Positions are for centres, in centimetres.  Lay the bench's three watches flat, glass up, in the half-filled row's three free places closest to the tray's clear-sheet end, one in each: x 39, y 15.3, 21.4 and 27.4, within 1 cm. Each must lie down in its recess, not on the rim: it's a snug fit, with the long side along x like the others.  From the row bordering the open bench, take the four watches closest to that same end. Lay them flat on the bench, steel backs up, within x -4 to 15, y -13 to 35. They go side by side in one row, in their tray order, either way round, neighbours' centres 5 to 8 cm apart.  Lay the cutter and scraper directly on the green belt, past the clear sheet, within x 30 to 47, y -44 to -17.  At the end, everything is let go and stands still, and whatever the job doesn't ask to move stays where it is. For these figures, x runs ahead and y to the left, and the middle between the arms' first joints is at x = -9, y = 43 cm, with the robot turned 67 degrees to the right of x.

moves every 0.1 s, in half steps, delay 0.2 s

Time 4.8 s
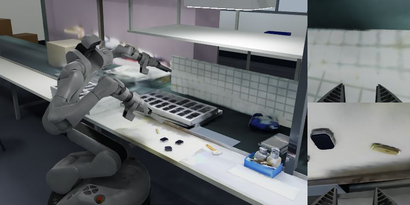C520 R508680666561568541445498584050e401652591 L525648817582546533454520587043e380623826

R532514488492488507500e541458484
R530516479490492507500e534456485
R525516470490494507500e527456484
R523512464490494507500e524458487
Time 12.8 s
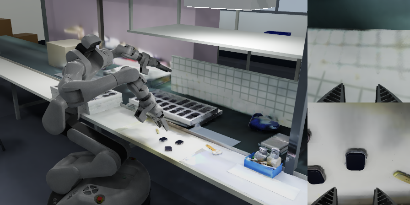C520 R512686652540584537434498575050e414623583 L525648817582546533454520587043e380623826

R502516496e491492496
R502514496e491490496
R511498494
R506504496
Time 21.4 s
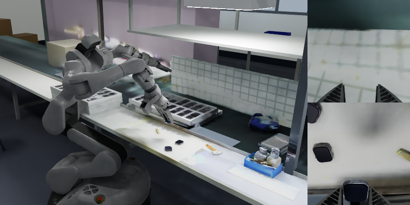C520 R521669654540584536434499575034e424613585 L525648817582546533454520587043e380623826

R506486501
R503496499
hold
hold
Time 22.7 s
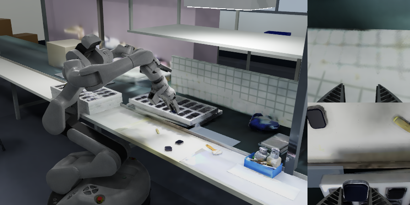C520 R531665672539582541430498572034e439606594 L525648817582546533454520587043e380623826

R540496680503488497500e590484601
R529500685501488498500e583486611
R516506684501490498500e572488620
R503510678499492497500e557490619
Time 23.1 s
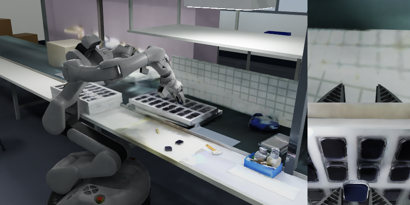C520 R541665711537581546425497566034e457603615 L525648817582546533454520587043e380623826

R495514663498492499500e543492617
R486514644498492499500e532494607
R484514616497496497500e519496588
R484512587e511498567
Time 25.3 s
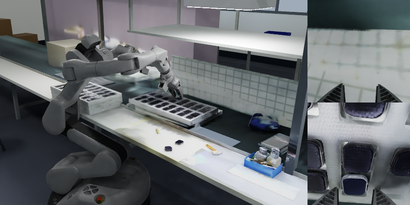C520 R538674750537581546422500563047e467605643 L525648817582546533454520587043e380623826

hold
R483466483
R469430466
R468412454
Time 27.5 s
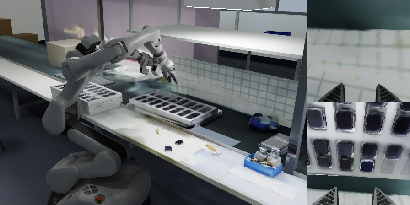C520 R534644722541580545425500567047e456584620 L525648817582546533454520587043e380623826

R585552336502510492500e452520423
R564560325499506493500e446522422
R535570320497502497500e438524425
R503578323497498501500e434528429
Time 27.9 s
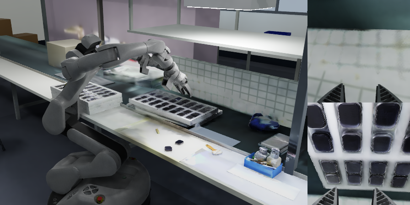C520 R551659685547578542430504571047e446589603 L525648817582546533454520587043e380623826

R473582335496494505500e430528437
R449586353496492509500e432528446
R434582377497492512500e437526455
R431570402498492510500e444522465
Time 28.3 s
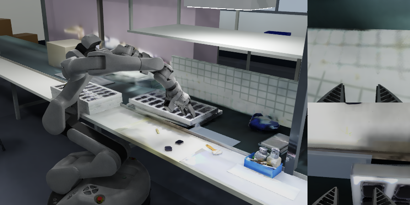C520 R545676656542581542426503568047e435594592 L525648817582546533454520587043e380623826

R440552430498492508500e456516475
R463530461498494504500e475510486
R487510485e491504496
R498500495
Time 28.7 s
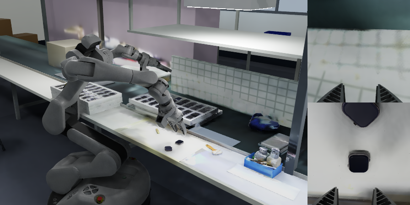C520 R533687641534584542423500564047e426598587 L525648817582546533454520587043e380623826

hold
hold
hold
hold
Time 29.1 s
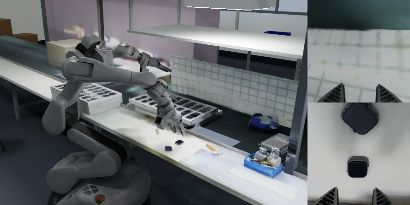C520 R533687641534584542423500563047e425598586 L525648817582546533454520587043e380623826

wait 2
R503516503e507506503
R505542513e515518505
R503552517e517522506
R499534513e512514503
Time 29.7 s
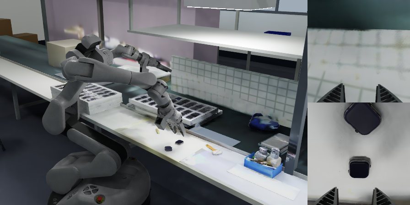C520 R534690641535584542422501563047e425599586 L525648817582546533454520587043e380623826

R497512505
R498504504
R498504504
R498504504
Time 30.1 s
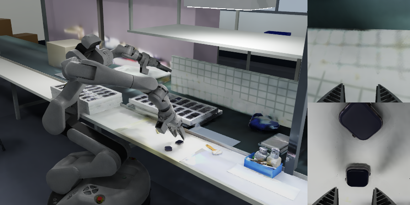C520 R534694643535584542422500563047e427601587 L525648817582546533454520587043e380623826

R498504504
R498502504
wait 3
R500514500
R498524499
R498528499
R501522498
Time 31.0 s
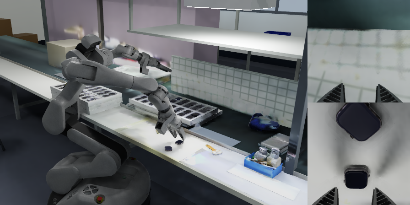C520 R534697643534584542423500563047e427602587 L525648817582546533454520587043e380623826

R502516496
R502510496
R502508496
R502504496500498500495
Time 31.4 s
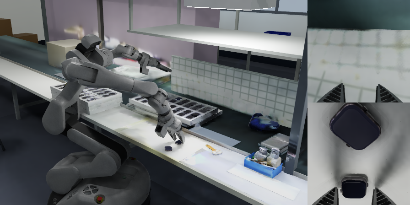C520 R533700644534584543423499563047e427603587 L525648817582546533454520587043e380623826

R503502495500498500495
R502500496498500499492
R501500498498500499492
R499500497497500501492
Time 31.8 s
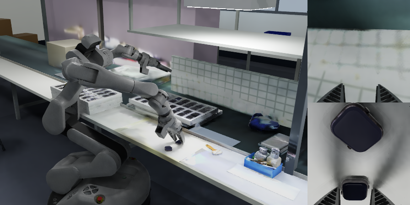C520 R534700643534584543422499563037e428604587 L525648817582546533454520587043e380623826

R500500496500500500492
R499500497500500500495
R502500496500500500495
R503454499500500500506
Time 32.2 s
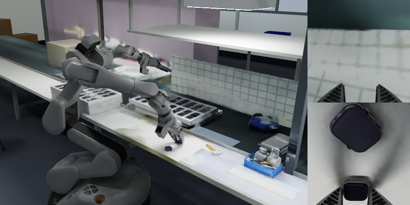C520 R533700643534584543422499563035e427603587 L525648817582546533454520587043e380623826

R502410501
R505382504
R504380502
R504426502
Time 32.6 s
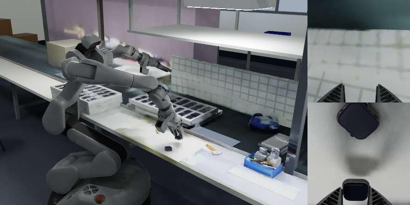C520 R533687643533584542422499563035e427598587 L525648817582546533454520587043e380623826

R504472502
R498494504
R498496504
hold
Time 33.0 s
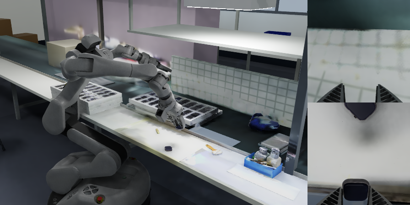C520 R534678642534584542422500563035e426593587 L525648817582546533454520587043e380623826

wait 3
R508494510e507496503
R528484539500500496500e525490514
R555472576498500490500e548482529
R571464619499500488500e568476547
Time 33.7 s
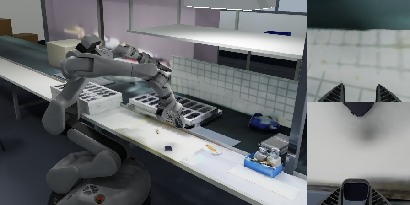C520 R536676646535583543423500563035e429592590 L525648817582546533454520587043e380623826

R572462659501498489500e584474566
R563466692501498489500e593474585
R541472720502498492500e593478603
R509484738502496496500e589484616
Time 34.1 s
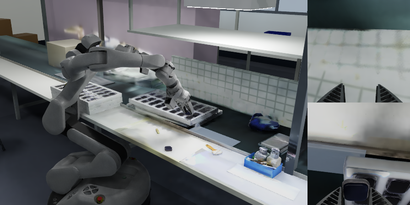C520 R551666677543579544424506564035e443587602 L525648817582546533454520587043e380623826

R475500744502494501500e578492627
R443514736500494504500e566500630
R419524716498496508500e551506627
R404530687498496510500e536510616
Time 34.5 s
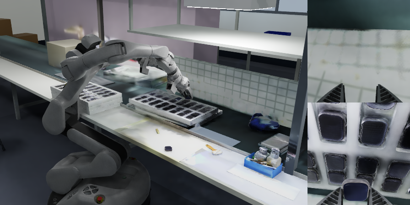C520 R548662726543577547423505563035e458585625 L525648817582546533454520587043e380623826

R404532650498494510500e523512599
R417528607497494507500e512512574
R447520561497498505500e508510545
R479512526e503506521
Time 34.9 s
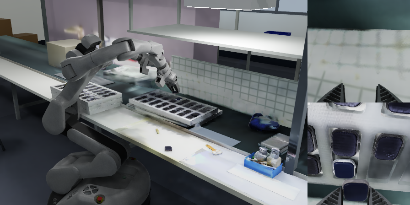C520 R529667759536581547421500561035e464586644 L525648817582546533454520587043e380623826

R497504505
hold
hold
hold
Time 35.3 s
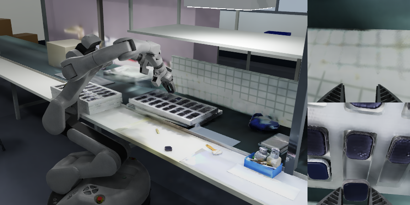C520 R527668760536581547421499561035e465587648 L525648817582546533454520587043e380623826

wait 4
R500512500
R500522500
R502526501
R503522499
R503516499
R503512499
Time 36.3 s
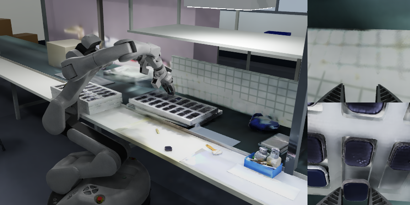C520 R527672761535581547421499561035e465589648 L525648817582546533454520587043e380623826

R504510500
R503506499499500497514
R503504499499500497514
R503502499501500498509
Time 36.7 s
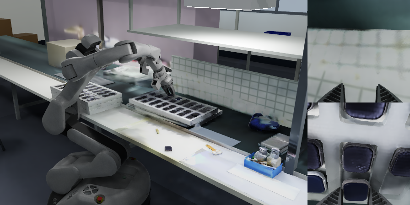C520 R527674761535581546421499561039e466590647 L525648817582546533454520587043e380623826

R505502498
R505502498
R505500498
R503470499498500499505
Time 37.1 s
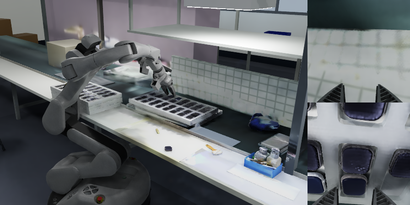C520 R527674761536581547421499561047e465589647 L525648817582546533454520587043e380623826

R503440499500500500505
R501452503
R501482498
R498496499
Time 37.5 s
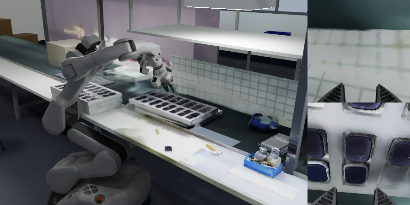C520 R528667760536581547421500561050e465586648 L525648817582546533454520587043e380623826

R497496501
R497496501
R497498501
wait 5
R505496498500504500500e500498500
R520490494504510500500e499498493
R543484483512520499500e498498481
R569478466516532499500e497498468
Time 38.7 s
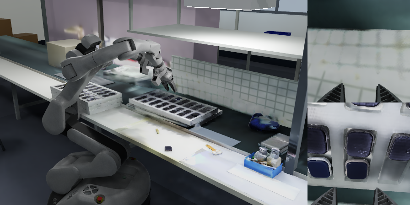C520 R530665760538580547424497565050e464586646 L525648817582546533454520587043e380623826

R588472448518542499500e495500463
R604472423522552501500e494500455
R613476389523562502500e490500447
R617482352522572504500e488500441
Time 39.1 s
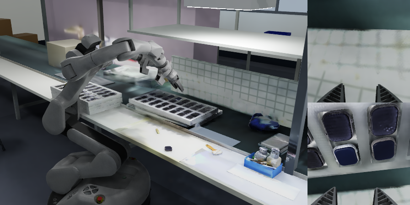C520 R545661750549575545445487582050e463585639 L525648817582546533454520587043e380623826

R607496316521580507500e484502440
R588514281516586512500e482502439
R556534255514590517500e478504439
R517552241514594522500e474504437
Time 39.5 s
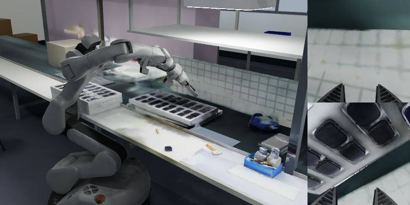C520 R566661714564574522499472596050e460586628 L525648817582546533454520587043e380623826

R472566238512594527500e471506438
R428574251510592531500e471506443
R392578276508588535500e470508446
R367574311506580534500e471508453
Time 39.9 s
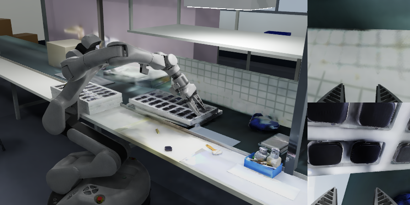C520 R561675661551585488564472571050e455587616 L525648817582546533454520587043e380623826

R356566349506572534500e471508458
R358554388505562531500e476508467
R376540420505550527500e480506473
R403528448503536521500e485506480
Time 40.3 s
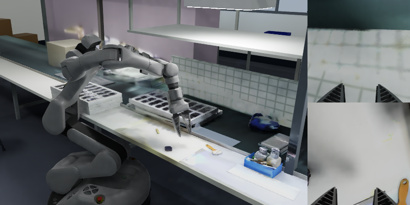C520 R533689629517595474596490526050e450588607 L525648817582546533454520587043e380623826

R443514471501522512500e492504490
R475508488500508504500e497502497
R489504495
R495502497
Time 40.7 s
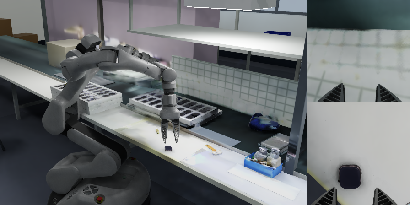C520 R520692622504597475600498509050e447589604 L525648817582546533454520587043e380623826

R495502497
R495504497
R497502497
hold
hold
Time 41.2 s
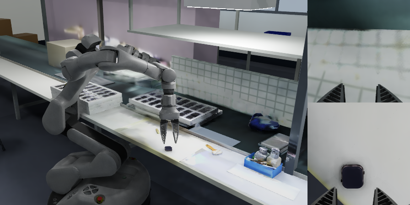C520 R520692622504597475600499509050e447589604 L525648817582546533454520587043e380623826

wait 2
R498512499
R496524500500498500500
R495532502500496500500
R496532500500494500500e504486511
R496528498e505480513
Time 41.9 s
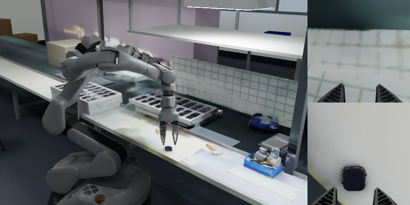C520 R519696622503597475599499510050e447589604 L525648817582546533454520587043e380623826

R508508506
R504510506
R500510504
R498510504e506488511
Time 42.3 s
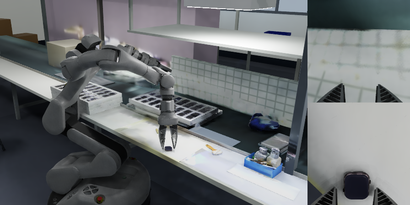C520 R518700622504597474599499512050e448587605 L525648817582546533454520587043e380623826

R498506504499500502495e506488511
R507496503500498500495
R505498503500498500492
R505500503501498498492
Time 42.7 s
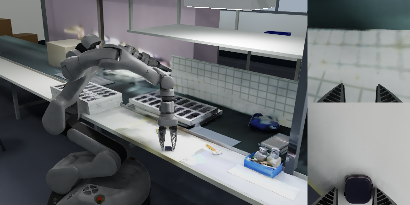C520 R518701622503597474599500512044e448587606 L525648817582546533454520587043e380623826

R502502501500498500492
R502500501500500500492
R500500500500500500492
R500500500500500500492
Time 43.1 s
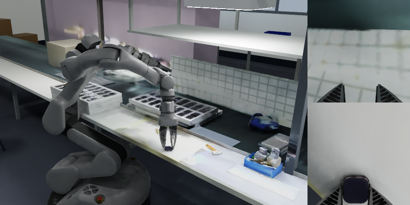C520 R518701622504597475599500512035e448587606 L525648817582546533454520587043e380623826

R500500500500500500495
R500500500500500500506
R500456500
R500410500
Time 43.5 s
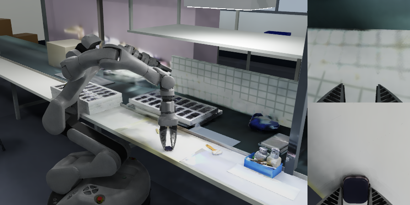C520 R518701622504597475599500512034e448585606 L525648817582546533454520587043e380623826

R505430503
R504474502e493474506
R497496503e497486505
R504494502
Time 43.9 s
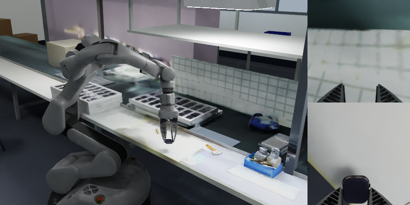C520 R518691622503597475599500512035e446581606 L525648817582546533454520587043e380623826

hold
hold
hold
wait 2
R511498505499496497500e501498503
